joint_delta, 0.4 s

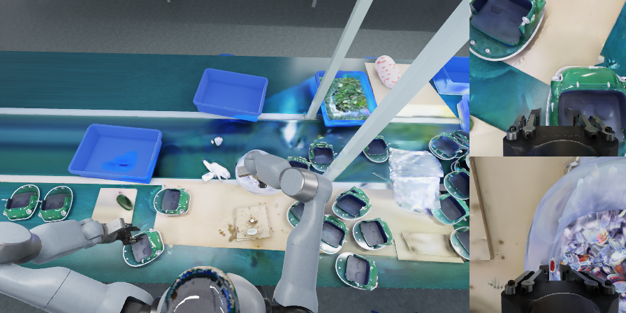R joints -134 -80 57 73 57 -29 -43, 548 -211 25, 3 -26 -97, 100 8 0, 16. L joints 92 40 0 -115 -64 -8 15, 286 380 48, 16 -28 -95, -90 -43 -3, 41. Camera 77 -50 1233, 47 0 -88, 2 -100 1

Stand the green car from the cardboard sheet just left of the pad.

R500500500502500499504484 L498500502498502500496459
